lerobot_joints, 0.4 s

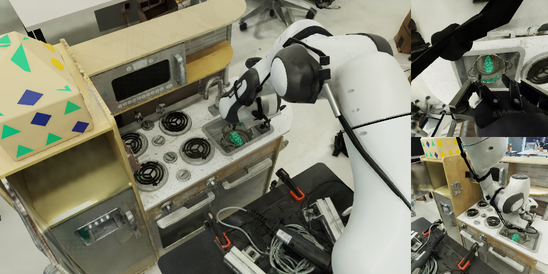R joints -15 60 0 -95 0 165 -15, 660 -179 63, 16 -5 -99, 0 100 -5, 58. Camera 13 347 1006, 54 -31 -78, -50 -87 0
{"j1.pos": -15.1, "j2.pos": 60.0, "j3.pos": -0.1, "j4.pos": -94.9, "j5.pos": 0.2, "j6.pos": 165.0, "j7.pos": -15.4, "grip.pos": 69}

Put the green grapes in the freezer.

{"j1.pos": -15.8, "j2.pos": 71.2, "j3.pos": 0.8, "j4.pos": -79.0, "j5.pos": -2.0, "j6.pos": 155.7, "j7.pos": -18.7, "grip.pos": 59}
